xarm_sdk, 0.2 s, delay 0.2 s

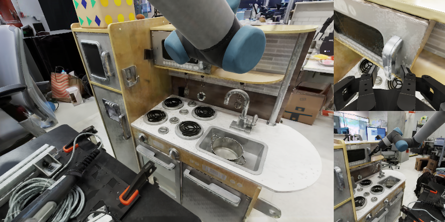R 790 -19 389, 61 46 -64, 61 -79 1, 42. Camera 195 -331 571, 63 55 -54, 63 -78 -5
arm.set_servo_cartesian([790.0, -18.9, 389.3, 179.4, -49.9, 38.2])
arm.set_gripper_position(422)

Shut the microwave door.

arm.set_servo_cartesian([784.1, -24.1, 395.1, 179.8, -49.9, 38.0])
arm.set_gripper_position(423)
